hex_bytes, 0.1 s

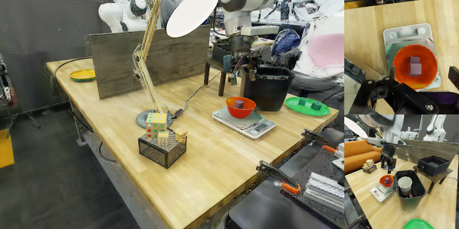R 264 264 701, 18 93 -33, -87 0 -49, 87. Camera 423, 1 49 87, 100 -1 0

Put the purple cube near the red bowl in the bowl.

done
